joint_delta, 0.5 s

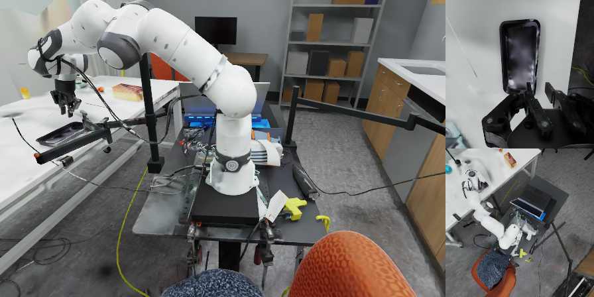R joints -87 53 -38 -76 43 131 -121, 742 -311 139, 27 -6 -96, -93 23 -27, 32. Camera 2 737 563, 4 -87 -48, -100 -5 1

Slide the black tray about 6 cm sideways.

R470560525535520527489501
